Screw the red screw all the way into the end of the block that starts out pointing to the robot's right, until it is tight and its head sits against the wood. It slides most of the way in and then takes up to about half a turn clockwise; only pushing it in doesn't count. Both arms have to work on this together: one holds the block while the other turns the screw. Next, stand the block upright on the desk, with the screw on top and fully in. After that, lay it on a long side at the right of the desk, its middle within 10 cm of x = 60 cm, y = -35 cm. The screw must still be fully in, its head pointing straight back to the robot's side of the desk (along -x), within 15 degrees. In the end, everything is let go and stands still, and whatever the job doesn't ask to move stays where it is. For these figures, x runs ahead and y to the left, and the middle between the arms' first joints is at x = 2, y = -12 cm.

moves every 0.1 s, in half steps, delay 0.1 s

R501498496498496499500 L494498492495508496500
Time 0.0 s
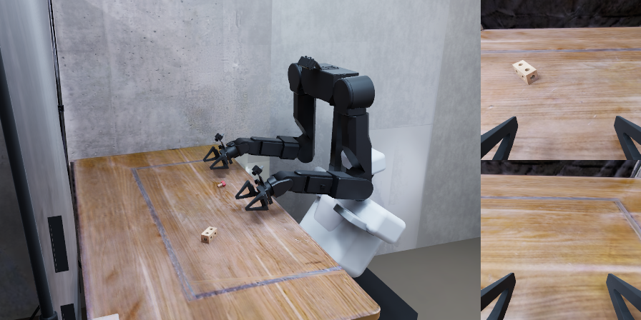C520 R463683749413539468465499594100e572678800 L499679641412535468466500594099e616679671

R503498492495494496500 L487494483490514492500
R505496491491490495500 L479488465482522490500
R506490489491488495500 L470484460479528488500
R504488495495488496495 L471492451476528483495
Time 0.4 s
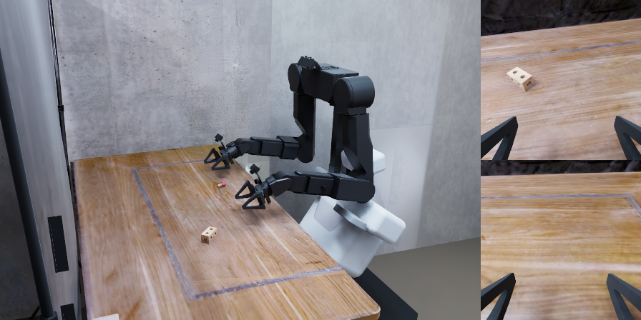C520 R464684746417541462460505592100e572678800 L497678639410538477478508597099e615677662

R502486494493488495495 L474498455479528482495
R504488495493490495495 L471498456480526484494
R502486494492490497500 L472498454478526484500
R503484492491488497500 L474500455479528482500
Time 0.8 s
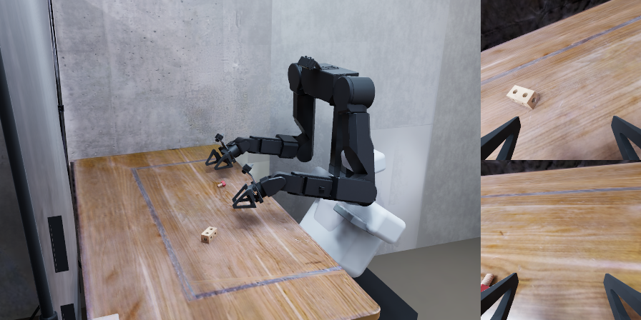C520 R467683743423543452453513587093e571678803 L492676632411545490501524597092e611670644

R500484494493488495500 L474498453479526482500
R500484494494490498496 L475500451479526482500
R497480490492490499500 L476500455481526483500
R500482487491488497495 L477502451481526483495
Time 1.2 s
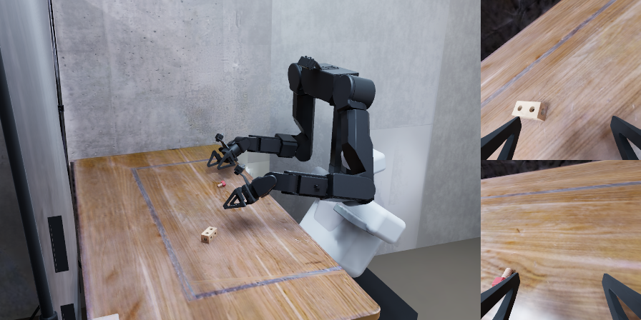C520 R470683740430544443447521582089e570677804 L487676627416555502525536590091e604660629

R500482487492488497500 L476500453481526483495
R501484485495488496496 L478502450479524482495
R504488482493488495500 L479502450478524484500
R504486476492488497495 L481504451479524482500
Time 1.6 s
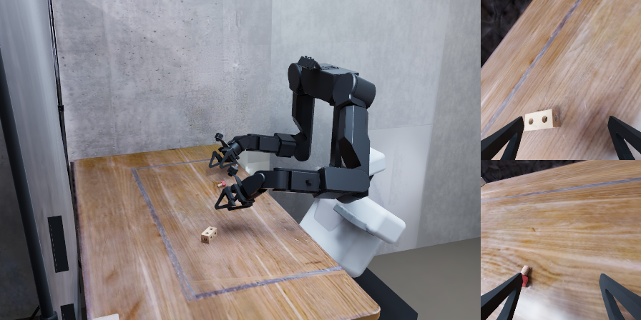C520 R472681736437543435441528576083e569677805 L483676622424564512548543576085e595649618

R510490472493486495500 L481504451479524482500
R515490463495484496493 L481502451479524482500
R516494461497486497495 L483502452479522482500
R517496457498490499493 L485504452479522482500
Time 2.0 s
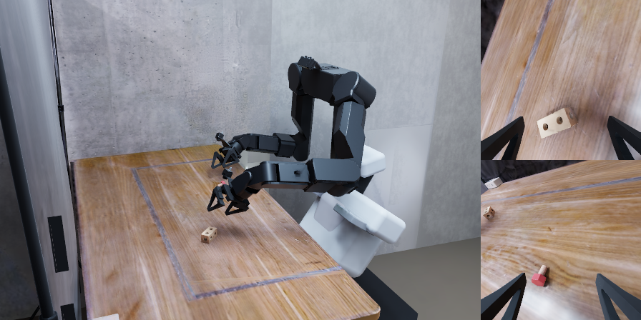C520 R476679730445542428436534569075e567677804 L479676617435574517568547557085e584637612

R518496455502494501500 L486504457479524482500
R521496454505498504495 L488504457479524482495
R521494454506502508500 L489502458479524482495
R517494464507504509500 L490504462479524482500
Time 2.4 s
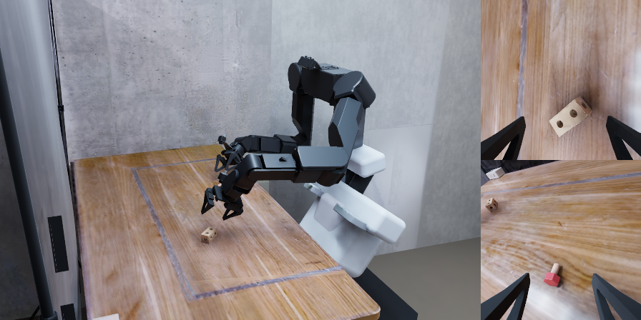C520 R479681724446546429434529569067e567678801 L476678611447583518582545535081e573625609

R516496472507506509500 L491506467479524482500
R516502480508506507500 L490506475479526482500
R517506483507506505500 L488506481479526482500
R514506484506506506500 L488504479478526484500
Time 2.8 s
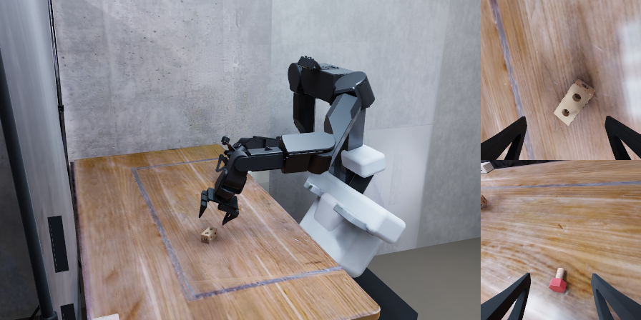C520 R480681720439547437437519575066e570679796 L475679606461591515592538511080e562612609

R514504484506506506500 L489504477478526484500
R513506488508506507496 L494506476477526481500
R511504487508508507496 L493506478476526483500
R510506489508508507500 L492504482478526484495
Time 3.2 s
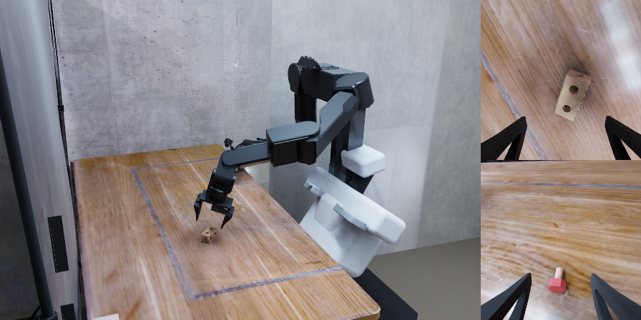C520 R480682720432548445441510580063e573680793 L473681604474596509595527486080e551605614

R511506487506506506500e505500498 L495504483478526484495
R512508491507504505500e499500504 L495500483479520488500
R509508493507502505500 L496498488484516490500
R506510502506502502500 L496496488489512494500
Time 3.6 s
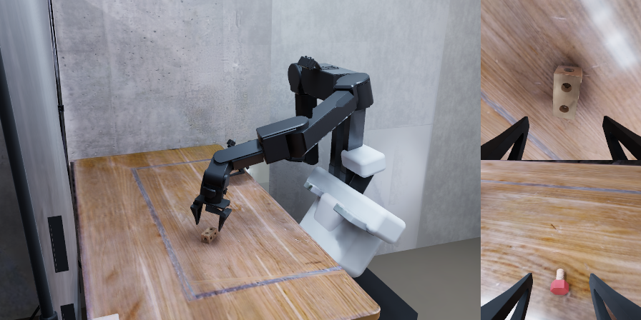C520 R481682718426547451446503584062e574680790 L473684603485599501593515466075e544602619

R507510498504502499500 L494492487491508497500
R508508496 L495490490494504498500
R508506494e494498511 L494490492
R508506494e494498511 L492490493
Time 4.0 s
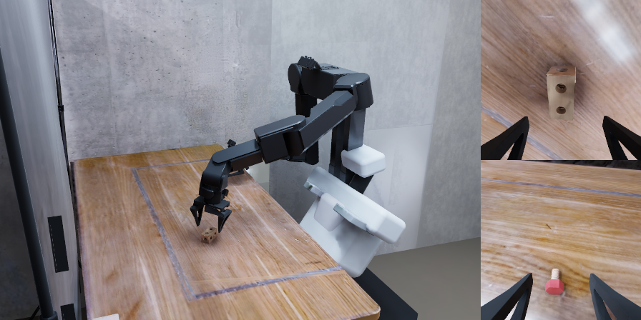C520 R481682719424546454448500586062e574680790 L473684603488599499591511460075e542601621

R506506494 L494488492
R501506504 L494488492
R498506506 L496492494
R501506504 L498496495
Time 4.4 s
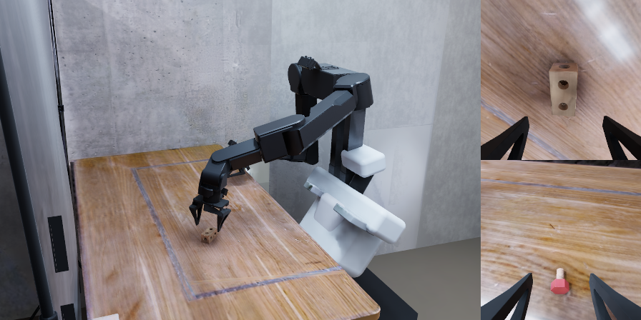C520 R482682718425547453447500585062e573680791 L472683602487599498591511460075e542601621

R501506503
hold
hold
hold
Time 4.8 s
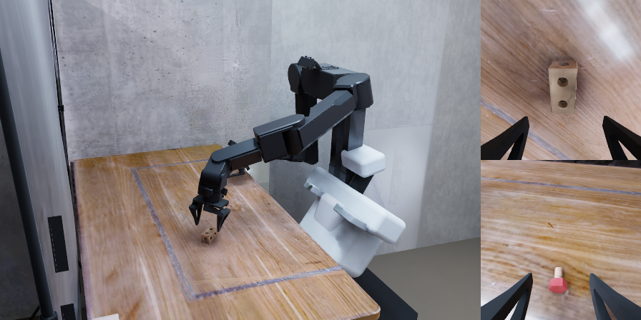C520 R481683718425547454447500585062e573680791 L472683602488599497591510461075e542601621

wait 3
R500504500 L499518502
R499508497 L499534502
R499512497 L501548504500500500486
R501512496 L507558505501500498486
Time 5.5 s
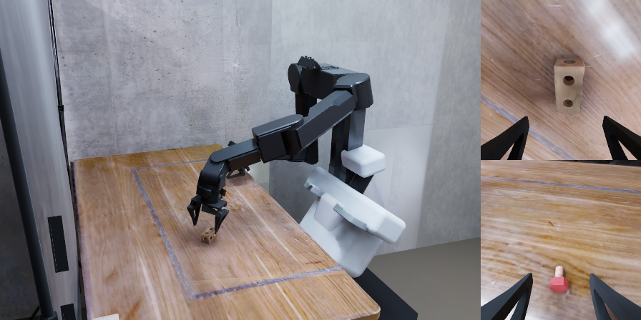C520 R482684718425547453447500585062e573680792 L470686602486599497591512459068e540602623

R501512498 L508548501501498496486
R501512496e490498511 L506534500501496498494
R501512498e489498513 L515520501506494496476
R499512496 L527514503513492494480
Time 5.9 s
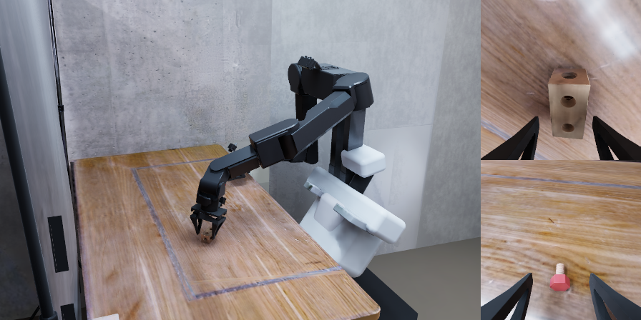C520 R482687718425548454448501585062e573680792 L471691602487599497591511460049e538606626

R494508498499500502494 L542512502520484490491
R498508495499500502494 L554512504527480489500
R497508497500500500494 L561510494527476489500
R499510497 L566510494530476487500
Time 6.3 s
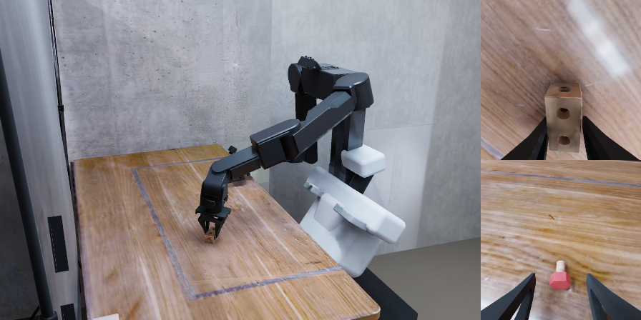C520 R482689717425547454447500585055e572680793 L477692604494599510595509469034e540606625

R499510497 L561510501530480487500
R499508497 L552512504525482490500
R499506497 L539512499517486493500
R499506497498500499495e491498507 L537510496517486493500
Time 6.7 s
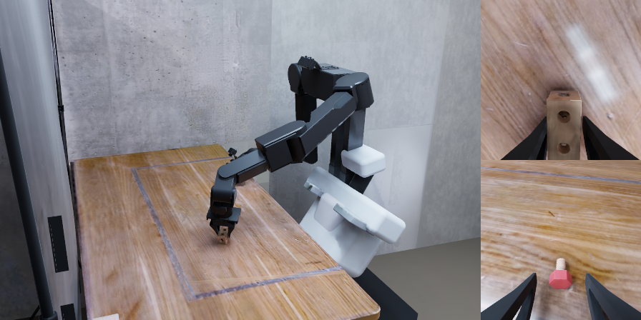C520 R482691717425547454447500585053e572680794 L486692605499597526598505482034e543606621

R499504497497500501495e491498507 L535508498517486493500
R498502499 L532508494513488494500
R496500499 L532510492510488495500
R496500499 L530508494510490495500
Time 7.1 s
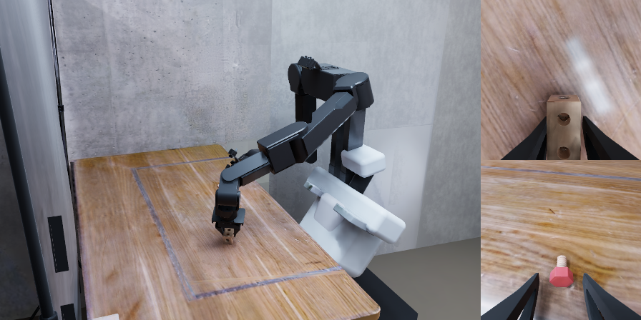C520 R482692717425547453447500585047e572679795 L490692606501594535599503489034e545607620

L523508495508494496500
R498500499 L520508497508494496500
R499500497 L524508498510492495500
L527510495508490494500
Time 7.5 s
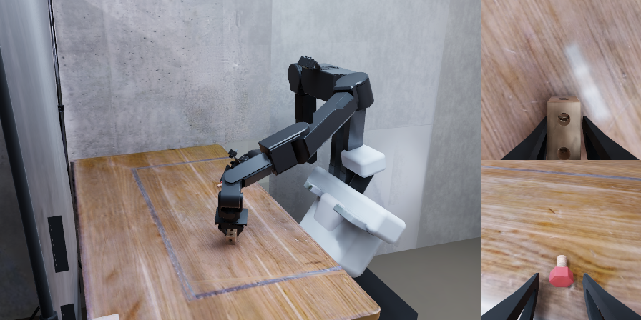C520 R482693717425547453447500585047e572679795 L493692606502592540600502492034e546607619

L524512494506492496500
L517510493
L513508494
L513508494
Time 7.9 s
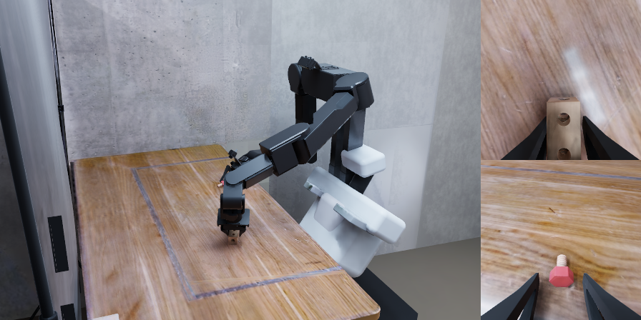C520 R482693717425547453447500585047e572679795 L494692606502591542600500495034e546608619

L512508496
L512508496
L510508497
L508504496
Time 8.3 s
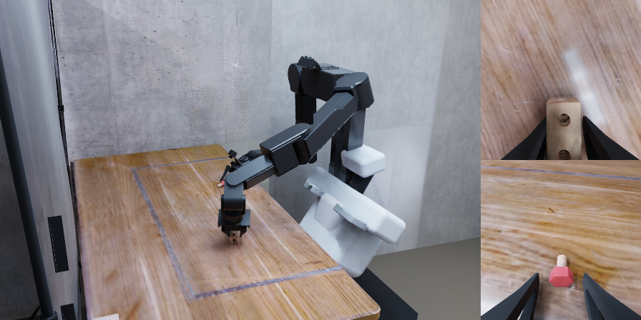C520 R482693717425547453447500585047e572679795 L495693606502590543600500496034e546608619

L503502497
hold
hold
hold
